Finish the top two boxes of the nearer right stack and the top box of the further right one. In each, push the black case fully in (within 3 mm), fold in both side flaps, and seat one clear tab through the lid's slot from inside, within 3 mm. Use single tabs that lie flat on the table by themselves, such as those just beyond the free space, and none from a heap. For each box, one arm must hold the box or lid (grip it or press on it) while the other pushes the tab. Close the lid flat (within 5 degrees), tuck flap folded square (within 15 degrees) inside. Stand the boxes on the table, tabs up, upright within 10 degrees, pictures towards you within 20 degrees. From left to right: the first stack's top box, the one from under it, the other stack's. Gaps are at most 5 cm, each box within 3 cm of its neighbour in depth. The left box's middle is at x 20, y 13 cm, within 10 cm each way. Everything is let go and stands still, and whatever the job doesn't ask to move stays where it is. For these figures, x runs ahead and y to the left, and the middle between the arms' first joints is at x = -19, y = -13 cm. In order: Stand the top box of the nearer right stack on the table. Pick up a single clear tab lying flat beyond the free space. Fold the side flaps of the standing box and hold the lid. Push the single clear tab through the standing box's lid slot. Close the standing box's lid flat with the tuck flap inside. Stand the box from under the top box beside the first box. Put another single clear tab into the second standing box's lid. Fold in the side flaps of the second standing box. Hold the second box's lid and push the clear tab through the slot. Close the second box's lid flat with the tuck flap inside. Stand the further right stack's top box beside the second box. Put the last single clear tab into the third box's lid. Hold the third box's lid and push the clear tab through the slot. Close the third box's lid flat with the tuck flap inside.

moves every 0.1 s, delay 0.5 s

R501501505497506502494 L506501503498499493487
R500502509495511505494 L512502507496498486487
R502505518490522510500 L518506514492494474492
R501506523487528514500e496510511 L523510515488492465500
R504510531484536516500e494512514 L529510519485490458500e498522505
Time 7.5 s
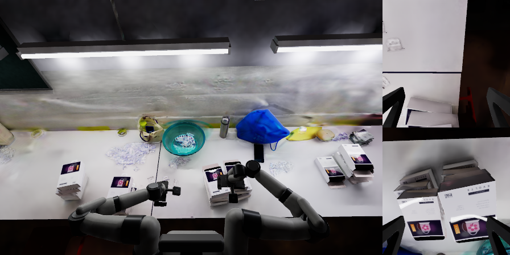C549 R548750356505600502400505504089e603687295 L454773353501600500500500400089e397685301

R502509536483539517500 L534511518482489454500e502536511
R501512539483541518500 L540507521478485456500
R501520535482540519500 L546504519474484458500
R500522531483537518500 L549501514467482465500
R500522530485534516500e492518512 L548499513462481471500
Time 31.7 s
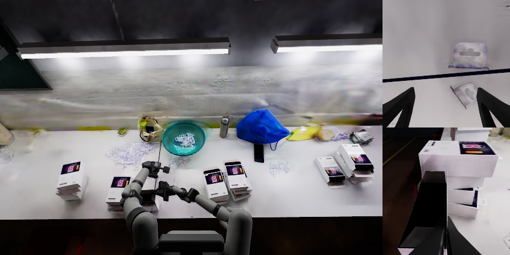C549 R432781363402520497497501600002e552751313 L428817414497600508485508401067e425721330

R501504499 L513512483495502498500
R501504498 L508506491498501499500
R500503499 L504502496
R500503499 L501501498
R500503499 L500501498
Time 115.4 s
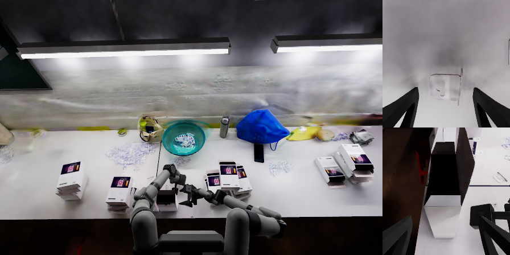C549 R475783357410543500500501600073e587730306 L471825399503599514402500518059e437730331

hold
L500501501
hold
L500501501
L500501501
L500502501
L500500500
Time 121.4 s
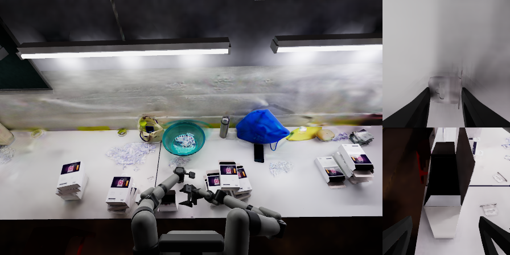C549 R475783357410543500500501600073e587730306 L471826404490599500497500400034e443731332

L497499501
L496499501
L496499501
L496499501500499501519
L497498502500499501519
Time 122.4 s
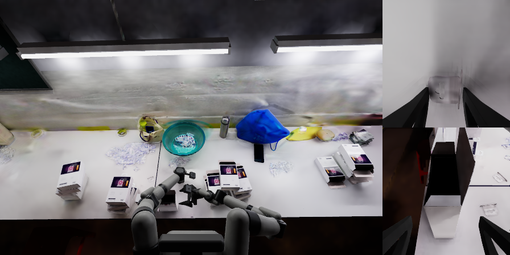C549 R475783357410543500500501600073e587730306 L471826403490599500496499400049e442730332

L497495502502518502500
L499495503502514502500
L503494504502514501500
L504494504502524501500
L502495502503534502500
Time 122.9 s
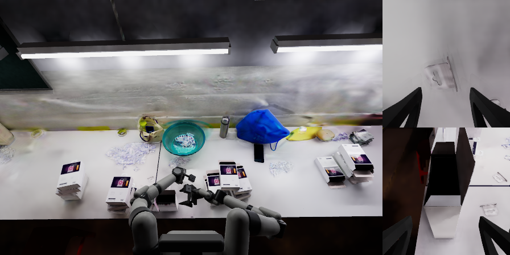C549 R475783357410543500500501600073e587730306 L471820401489599505463500407052e434726331

L499496500504543503517
L495497500504548503517
L496496500504546503510
L497495502504542502500
L500495502503532501500
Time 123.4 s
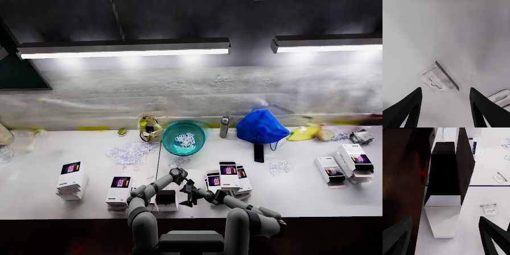C549 R475783357410543500500501600073e587730306 L474820400491599510431501428052e432723331

L500496503502522501500
L506495503502511500500
L505496503501504500500
L502497503
L503497503
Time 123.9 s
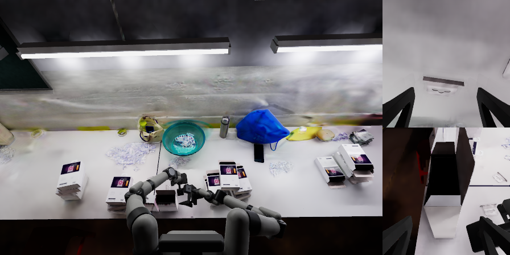C549 R475783357410543500500501600073e587730306 L471821398499598520400501493067e431717333

L503497503
L503496503
L502497502
L501498501
hold
hold
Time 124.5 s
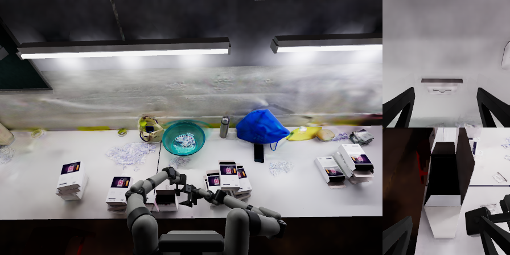C549 R475783357410543500500501600073e587730306 L472820398501598520400501503067e432716334

L502502499498501500512
L503504499496501500512
L504510500497500500507
L503515500
L502515497
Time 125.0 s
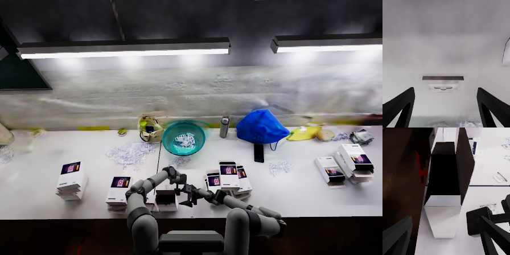C549 R475783357410543500500501600073e587730306 L472820398501598521400500503067e433716334

L501511496
L500505499
L500504500
L499503500
L500502499
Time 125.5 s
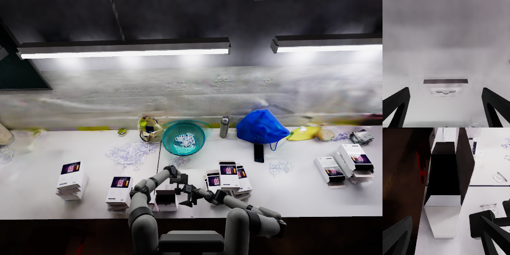C549 R475783357410543500500501600073e587730306 L473824398501598518400500505078e436717335

hold
hold
L499502500
L499503500
L500503499
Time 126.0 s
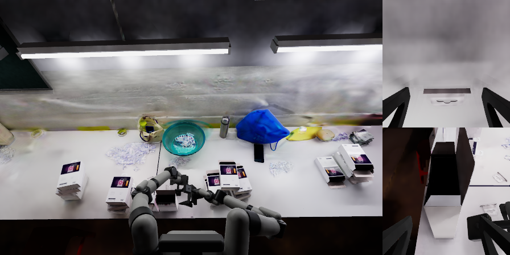C549 R475783357410543500500501600073e587730306 L473825398501598518400500505078e438719335

L500503499
L500502500
L500502500
L500503501
L500500500
L500500500
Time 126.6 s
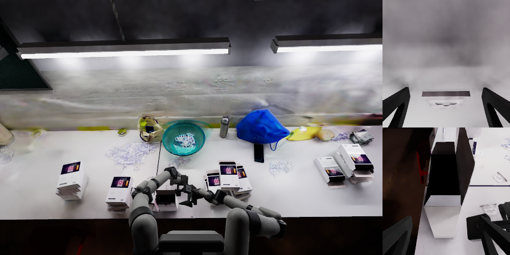C549 R475783357410543500500501600073e587730306 L473826398501598517400500504078e438719335

hold
hold
L499500501500500500462
L499500501500500500462
L499500500500500500475
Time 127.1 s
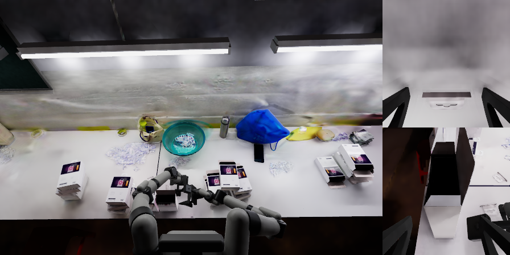C549 R475783357410543500500501600073e587730306 L473826398501599517400501505078e439719335

L499500500500500500491
L500500500500500500491
L500499500500500500491
L500492500
L499484501
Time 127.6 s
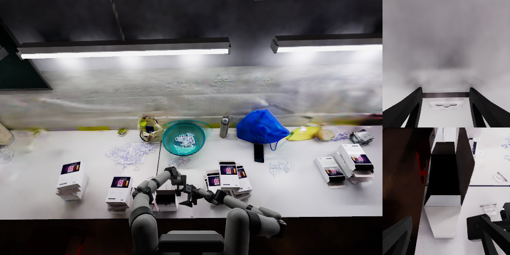C549 R475783357410543500500501600073e587730306 L473826398501599517400500505050e438719335

L495475506
L488469511500502501490
L486467510499502501490
L489466509498501500490
L491457506497500500490
L489448505497499500490
L487438504497498501490
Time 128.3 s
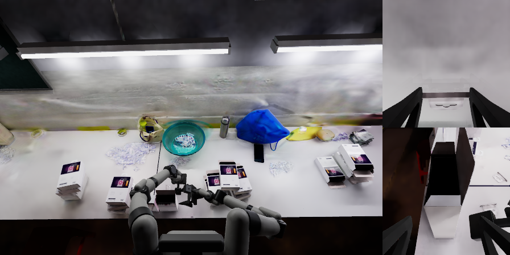C549 R475783357410543500500501600073e587730306 L472818399502599516400501506050e435714336

L484435502497497502490
L485435492498498501490
L486438482499498501490
L485452464501498501490
L484462454505497501490
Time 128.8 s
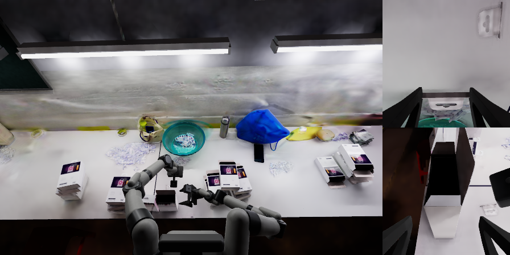C549 R475783357410543500500501600073e587730306 L468797401503599511400502504050e429701335

R496498505500499500470 L485472444506497501490
R492496510500499500470 L484478441507497502490
R489495514500498500483 L487482440507498501490
R488492515 L488485441507498501490
R486496510 L488496444504498500490
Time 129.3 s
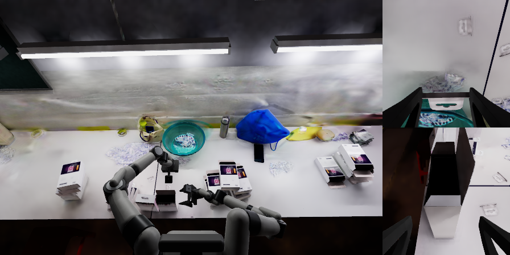C549 R475783357410543500500501600073e586731306 L464770389503599511400502502050e417681324

R484499503 L491505446503498500490
R482501500 L494520468
R482503499 L498530485
R486505499 L500531502
R490506500 L501531499
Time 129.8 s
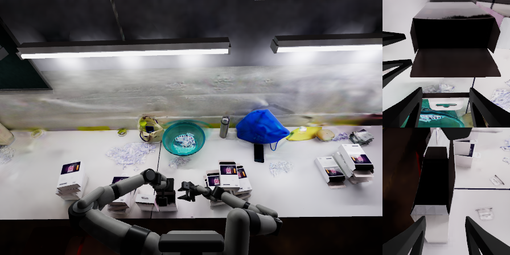C549 R471781362410543499499501600043e583732309 L458764357501598519400501500050e404669301

R492508500 L502518501
R492509500 L502507500
R494506498
R496503499
R499500499499500507500
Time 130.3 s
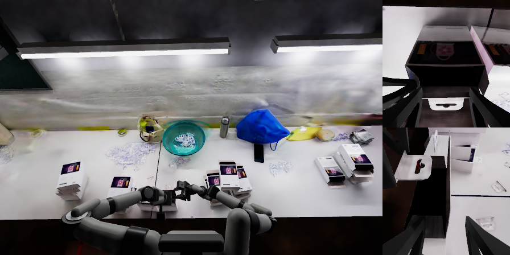C549 R465782362410543498498501600043e579735311 L456777349500598521400500498050e401670295

R501497498499500513500
R503497498499500516500
R503495498499500516500
R503499499498500509460
R500501498499500503460
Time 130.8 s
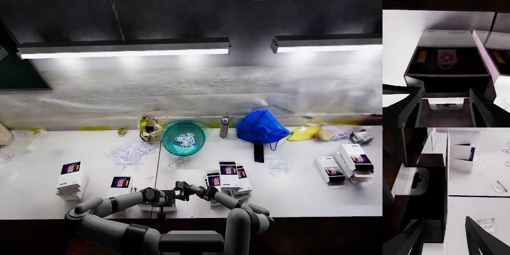C549 R463783362408540498498500600043e577738311 L457779349500598521400500498050e401672298

R498499499500499501471
R499498500500499501491
hold
hold
hold
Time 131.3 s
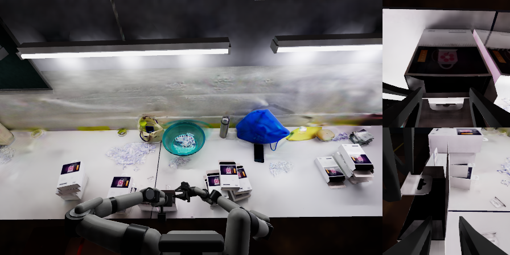C549 R465782362402522498499501600008e577742306 L457779349500598521400501498050e401672298

hold
hold
hold
hold
R499502500
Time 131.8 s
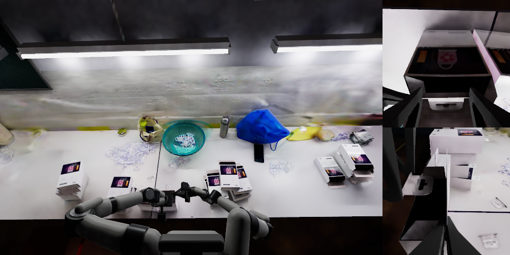C549 R465782362402522498498501600002e577743306 L457779349500598521400501498050e401672298

R499505500
R499504500
R500503499
R500503498
R501503498
R501503499
R501503499
R501503499
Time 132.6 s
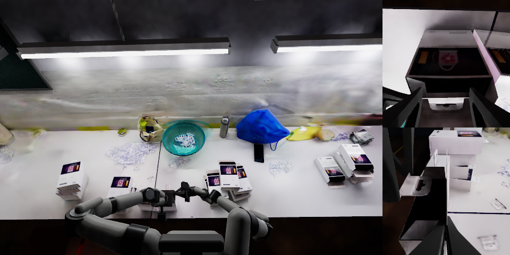C549 R464782362402521498498501600002e576743306 L457779349500598521400501498050e402672298

R501503499
R501502499 L498500504
R501502499 L497500508500501500490
L497500509
L499500508500502499490
L500500507
L500501507
L501501507
L501502503
L500500501
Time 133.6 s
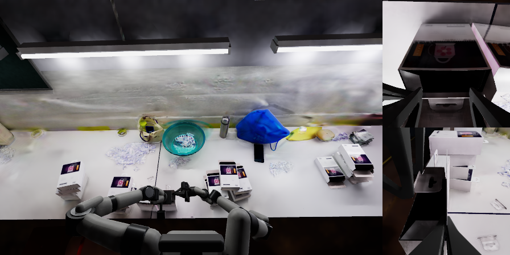C549 R464782362402520498498501600002e576743306 L455779353501597522400501498050e402672299

L501498499
L501498502
L501499503
L501499502
hold
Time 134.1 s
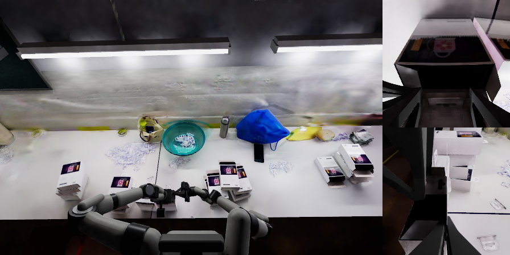C549 R464782362402520498498501600002e576743306 L455779355501597522400501499050e402673301

hold
hold
hold
hold
R500501500494500499498 L501500503499501500490
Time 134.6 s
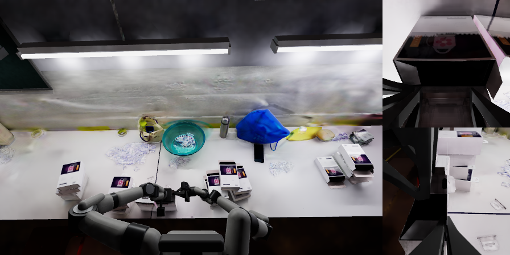C549 R464782362402520498498501600002e576743306 L455779356501597523400501499050e402673301

R500501501488500499498 L502501506498501500490
R500502502482500499498 L501501512498500500490
R500502502480500499498 L500501514497500500490
R500502503482500499498 L499502513495500501490
R501502503485500499498 L499502511494500501490
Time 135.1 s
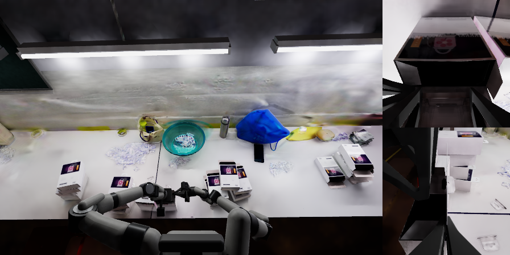C549 R464782362402520498498503600002e576743307 L455779356501598521400501500050e403673302

R501502502492500499498 L499501507496500500490
L499501503
L499501502501499501514
L499500502501500501512
L500500501500500500509
